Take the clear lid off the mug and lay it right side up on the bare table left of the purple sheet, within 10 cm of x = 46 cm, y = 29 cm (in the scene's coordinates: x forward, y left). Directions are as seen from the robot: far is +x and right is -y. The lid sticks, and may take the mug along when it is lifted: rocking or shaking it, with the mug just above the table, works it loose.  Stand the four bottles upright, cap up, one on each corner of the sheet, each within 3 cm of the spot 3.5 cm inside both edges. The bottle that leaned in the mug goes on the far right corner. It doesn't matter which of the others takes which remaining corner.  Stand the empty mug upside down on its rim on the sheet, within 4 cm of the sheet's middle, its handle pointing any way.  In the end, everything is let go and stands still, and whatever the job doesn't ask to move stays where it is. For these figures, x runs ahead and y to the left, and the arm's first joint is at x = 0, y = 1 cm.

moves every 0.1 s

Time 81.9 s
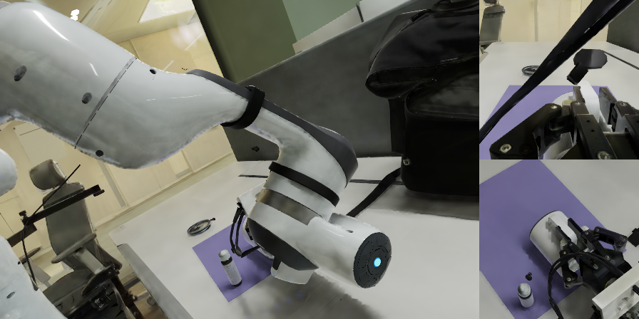C512 R484566415462505592593500538023e436471332

R495497500472498489500
R492495498470498488500
R490496497470498489500
R488497495469498489500
R488499493469499490500
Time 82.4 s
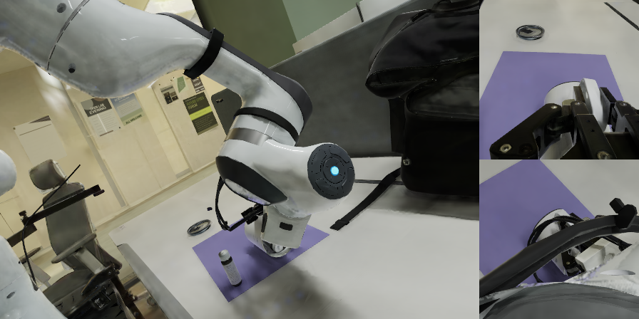C512 R486566417466540585592497538023e431449342

R488499493469500491500
R488499492469500491500
R489499491469500491500
R489499491469500491500
R490498491470501491500
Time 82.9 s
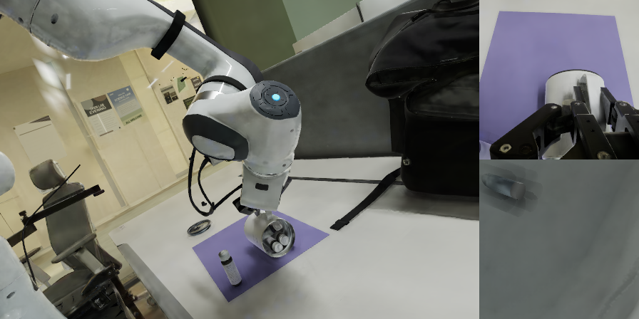C512 R485567417472567569592497539023e425434353

R491498491470501491500
R492497491470501490500
R493497491471501490500
R493496491471502489500
R494496491472502489500
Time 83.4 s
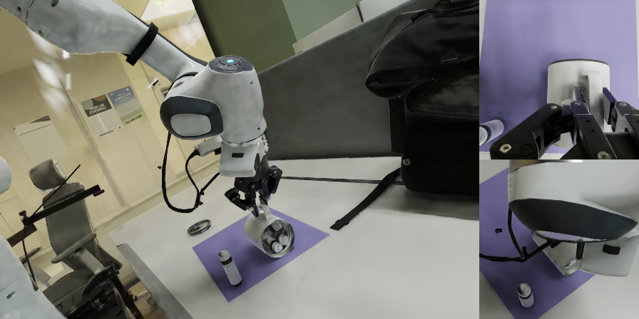C512 R485568416483591539591499541023e416424368

R494496492472502489500
R495496493473502489500
R496496494473502488500
R497496495474502488500
R497496496474503488500
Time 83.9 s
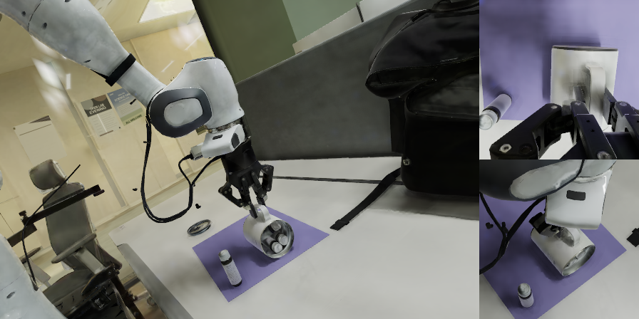C512 R484568414494599509591501541023e410421379

R498496497475503487500
R499496498476502487500
R498496499476502487500
R498496498476502488500
R500496497475502488500
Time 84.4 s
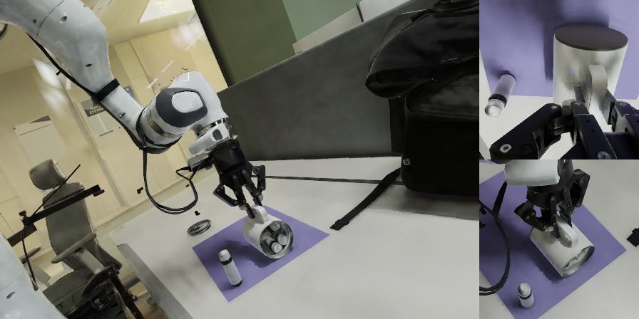C512 R483568413510596474591502541023e406420391

R503496498475502488500
R506497499475502487500
R507500500475501487500
R508503501475501487500
R509504501475501487500
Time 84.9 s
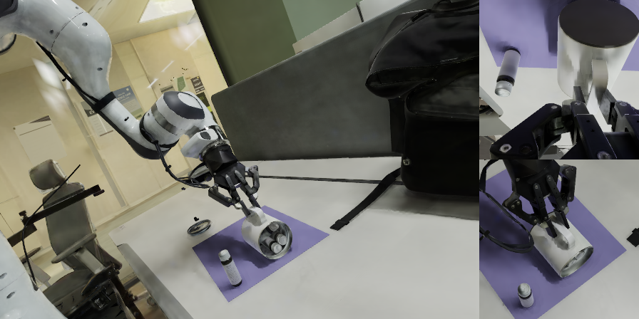C512 R482566412522581445592502540023e404423400

R509505502477500488500
R509505502479500489500
R509505503486500491500
R509505502492500494500
R509504502496500496500
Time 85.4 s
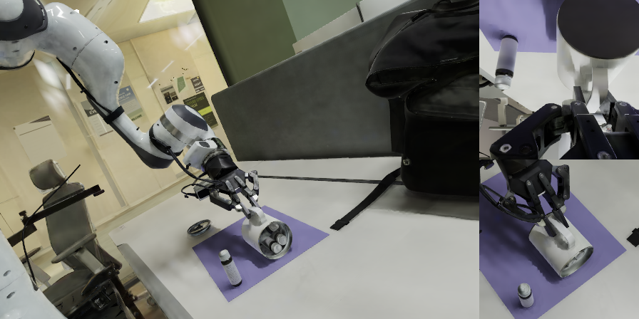C512 R482567412528566430592502539023e406429410

R509502500498500497500
R508501501498499497500
R506501502499499497500
R504503502499499498476
R501503502499500499476
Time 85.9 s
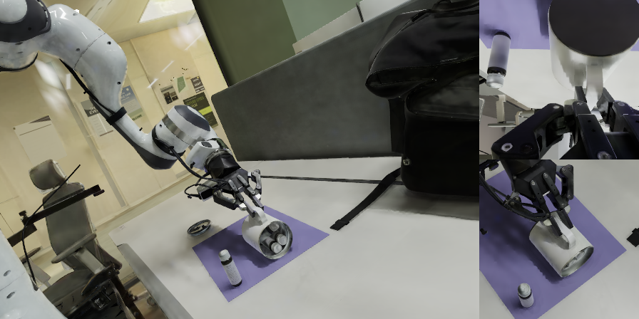C512 R484566412530564429592501539018e406430410

R500502502500500500479
R499502502500500500485
R499502502501500500485
R499502502501500500485
R499502502
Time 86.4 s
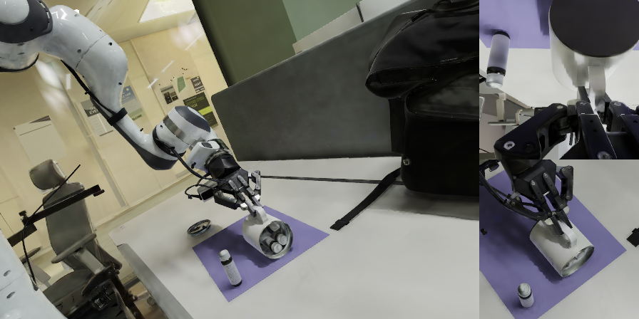C512 R484566412530564429592500539015e407430411

R500502502
R500502502
R500502502
R500502502
R499502502
R499502502
R499502502
R499502501
R499502501
R499502501
R499502501
R499502501
R499502501
R499502501
R499502501
R499502501
R501498498504500502490
R502494495507500503490
R504490490512500505490
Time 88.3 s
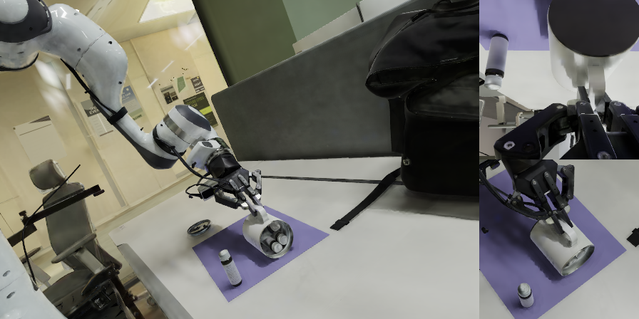C512 R485567412530566431592499539015e407430409

R505487484516499507490
R503485478517499509490
R501484473517500510490
R497484473516500511490
R495484475515499510490
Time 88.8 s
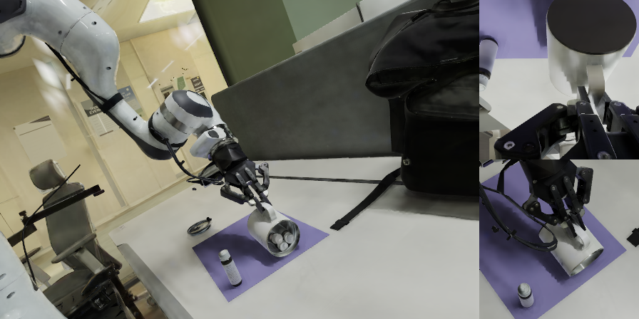C512 R490566409524581447592497539015e407424399

R492486480511499509490
R490487485508499507490
R488488489506499506490
R488489492506499506490
R488489493506499506490
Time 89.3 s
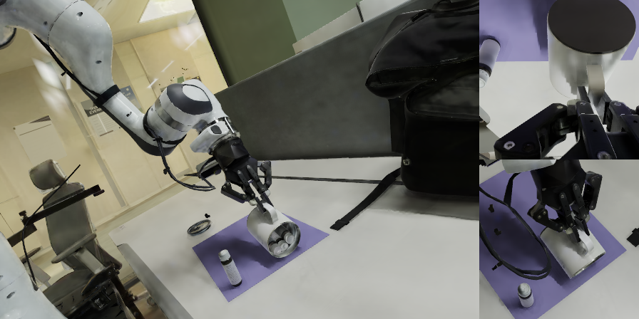C512 R490565406520587456592498538015e407422394

R488488493506499506490
R488488493505498505490
R488488493505498505490
R488489494507498505490
R488489494508499506490
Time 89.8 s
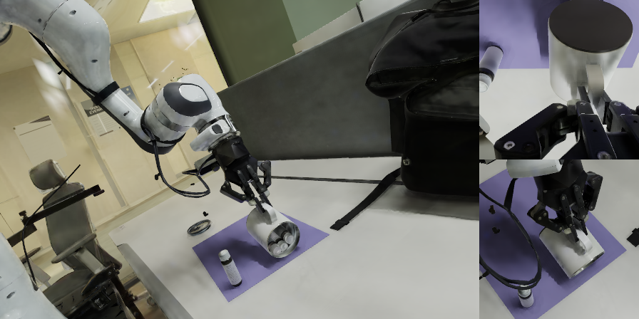C512 R489565407517592464592498538015e406421392

R487489495509499507490
R486489497510498507490
R485490498511498507490
R485490499512498507490
R485490499512498507490
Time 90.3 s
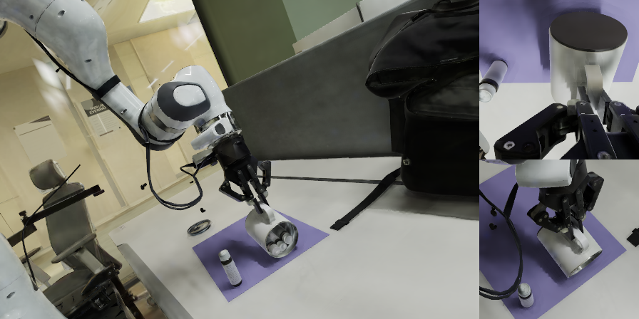C512 R488566409510597477593499537015e406420388

R485491499512498506490
R485491499511498506490
R485491499510498506490
R487490497507497504490
R489490495504497503490
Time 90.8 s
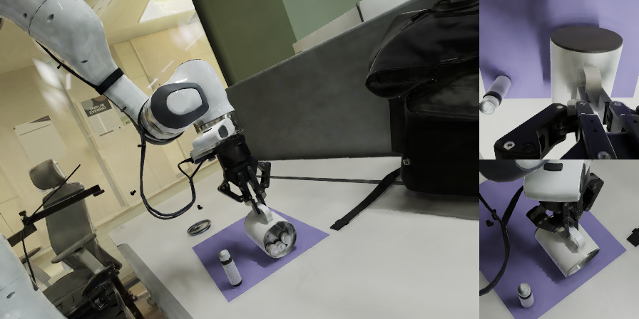C512 R486566411505599488593500537015e407419385

R489489494502498502490
R490489494
R490489494
R490489493
R492489493
